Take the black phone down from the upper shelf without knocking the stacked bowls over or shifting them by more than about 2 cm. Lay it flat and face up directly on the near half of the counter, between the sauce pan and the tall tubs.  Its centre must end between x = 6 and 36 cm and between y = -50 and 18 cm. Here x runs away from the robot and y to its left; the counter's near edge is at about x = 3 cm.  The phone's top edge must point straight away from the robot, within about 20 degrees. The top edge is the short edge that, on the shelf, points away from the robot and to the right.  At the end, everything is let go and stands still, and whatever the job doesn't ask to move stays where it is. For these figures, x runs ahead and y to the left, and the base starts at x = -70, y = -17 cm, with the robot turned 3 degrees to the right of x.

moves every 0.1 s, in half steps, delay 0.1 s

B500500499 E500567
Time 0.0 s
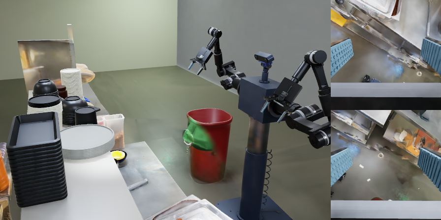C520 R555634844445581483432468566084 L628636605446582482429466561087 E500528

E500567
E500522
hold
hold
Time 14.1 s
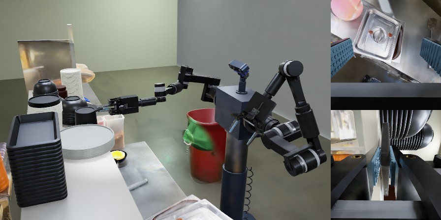C520 R419631634408501460499400500011 L576636545446582482429466561086 E500538

R577492528
R596496534
R612496538
R618520532501494502490
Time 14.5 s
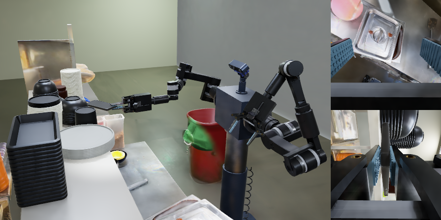C520 R438630639409501460499400500011 L576636545446582482429466561086 E500538

R616542525501490502490
R602570516500486500490
R591590505500482500490
R584604498500478500490
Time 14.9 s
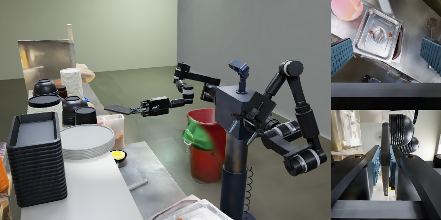C520 R462643642413499450500400500011 L576636545446582482429466561086 E500538

R578608499500474500490
R573612499502472499490
R571616499502472499490
R569618500500472500490
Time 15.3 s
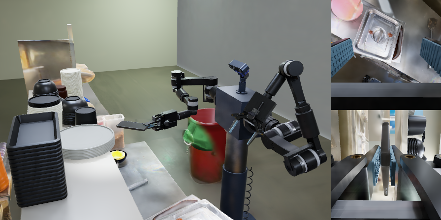C520 R478666641426500433500400500011 L576636545446582482429466561086 E500538

R566624501501470498490
R566624501502470499490
R564620503502470501490
R565622505502470501490
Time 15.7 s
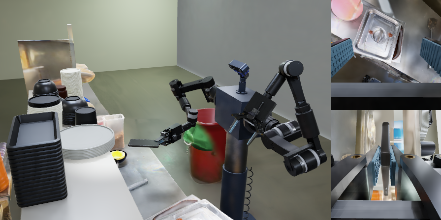C520 R496694641446499416500400501011 L576636545446582482429466561086 E500538

R569626506502470501490
R569622508502472501490
R568622510503472503490
R568620517503474503490
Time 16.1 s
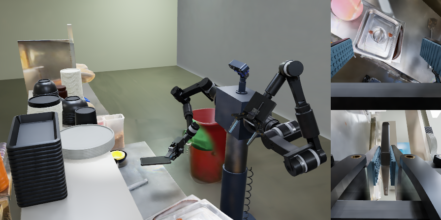C520 R508716642464499407498400502011 L576636545446582482429466561086 E500538

R569618519503476505490
R563608521501482502490
R558592522501486502490
R545572522501492502490
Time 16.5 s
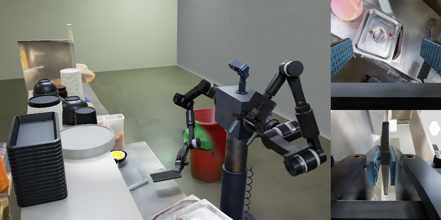C520 R521740647477500403499400500011 L576636545446582482429466561086 E500538

R538556520501496502490
R525536514
R514520508
R507506504
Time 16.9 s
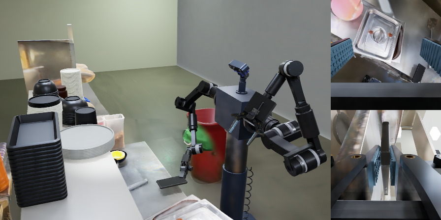C520 R526749650479501402500400499011 L576636545446582482429466561086 E500538

hold
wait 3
R500508500
R502514501
R502524499
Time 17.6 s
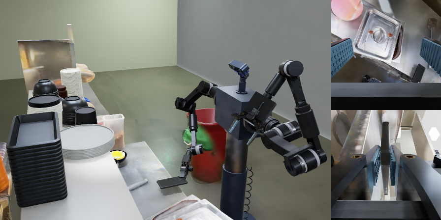C520 R526750651479500402500400499011 L576636545446582482429466561086 E500538

R502534499
R502532501
R502526501
R502516499
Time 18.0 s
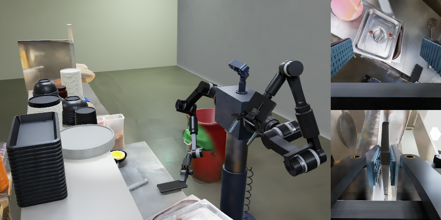C520 R527757651479500402500400500011 L576636545446582482429466561086 E500538

R502514501
R500506500
hold
hold
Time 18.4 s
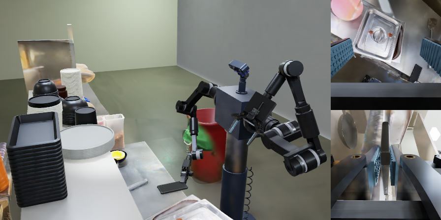C520 R527758650479500402500400500011 L576636545446582482429466561086 E500538

hold
R500500500500500500519
R500500500500500500519
R500500500500500500517
R500500500500500500507
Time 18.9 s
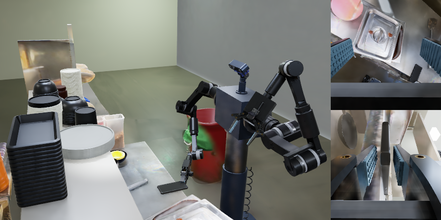C520 R527758650479500402500400500027 L576636545446582482429466561086 E500538

hold
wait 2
R510500503
R517500505
R538500507507506498500
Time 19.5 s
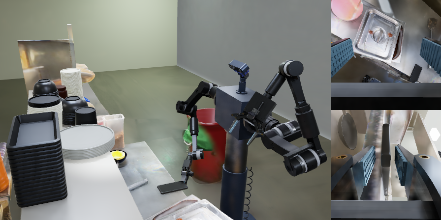C520 R529758650479499402500400500028 L576636545446582482429466561086 E500538

R554498508514512496500
R545484497515514492500
R531470482515514492500
R512470483509510492500
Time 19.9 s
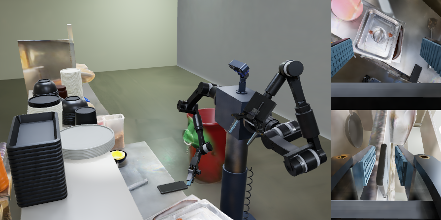C520 R538754649470511405499401489028 L576636545446582482429466561086 E500538

R497478489504506493500
R495490496
hold
hold
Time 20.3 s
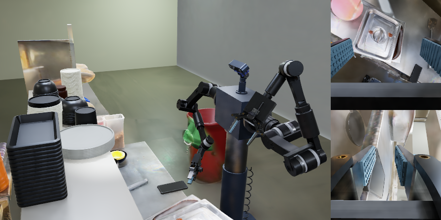C520 R538751648468513406496401487028 L576636545446582482429466561086 E500538

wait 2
R493500496
R487500494
R476498490
R466498488
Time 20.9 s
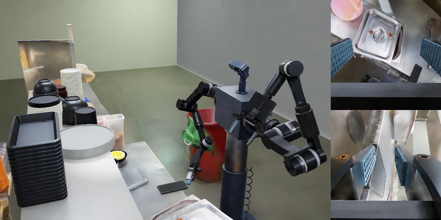C520 R534752647467514406496401487028 L576636545446582482429466561086 E500538

R465498485
R465498485
R465498485
R464500487
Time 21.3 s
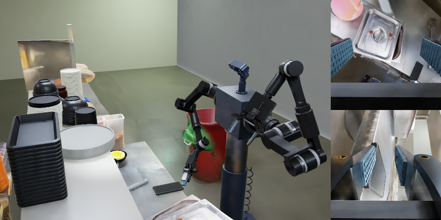C520 R527752644467514406496401487028 L576636545446582482429466561086 E500538

R472498489
R481498492
R491498495
hold
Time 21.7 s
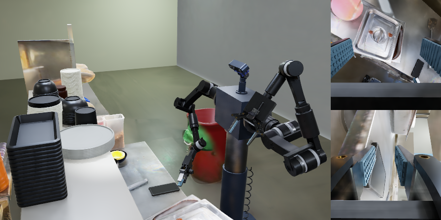C520 R523752643467514406496401487028 L576636545446582482429466561086 E500538

hold
hold
R505498504
R510496507
R523488515500500500511
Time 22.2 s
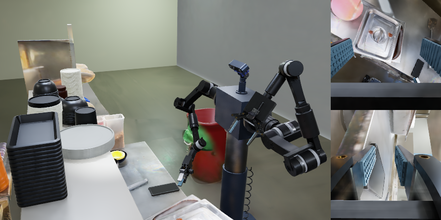C520 R524751642468513406496401487028 L576636545446582482429466561086 E500538

R530482524500500500511
R535470536498500499534
R535464548500500500529
R526470546501500498538
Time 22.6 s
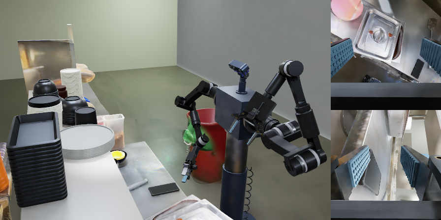C520 R531744650468513406497401487058 L576636545446582482429466561086 E500538

R517474539501500498524
R513482525502500501517
R507490517500500500507
R502496507
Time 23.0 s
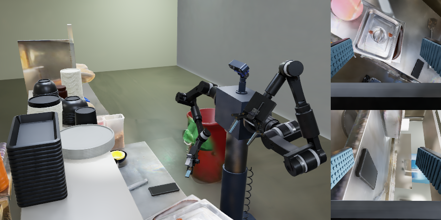C520 R534740656468513406496401487081 L576636545446582482429466561086 E500538

hold
hold
hold
hold
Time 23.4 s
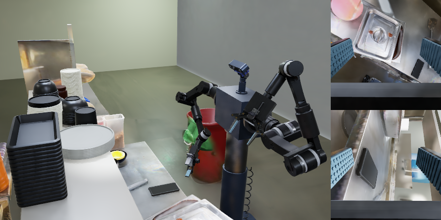C520 R534740656468513406496401487081 L576636545446582482429466561086 E500538

hold
hold
hold
hold
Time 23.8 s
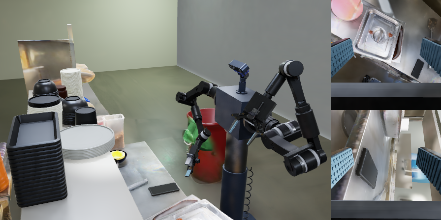C520 R534740656468513406496401487081 L576636545446582482429466561086 E500538

hold
hold
hold
hold
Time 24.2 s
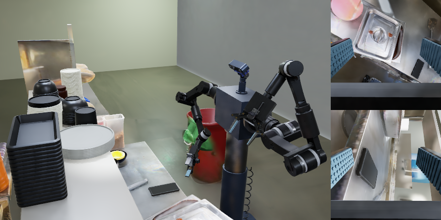C520 R534740656468513406496401487081 L576636545446582482429466561086 E500538

hold
hold
hold
hold
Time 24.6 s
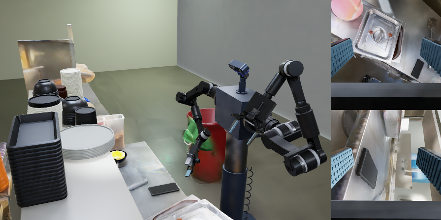C520 R534740656468513406496401487081 L576636545446582482429466561086 E500538

done
